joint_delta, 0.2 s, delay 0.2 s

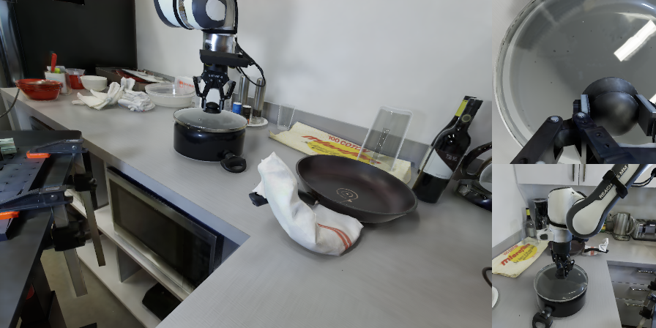R joints 10 30 12 -114 -11 144 -49, 562 239 146, 0 0 -100, -98 17 0, 48. Camera 301 -519 342, 43 79 -43, 90 -42 13

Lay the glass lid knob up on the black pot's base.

R502496499500500496505540
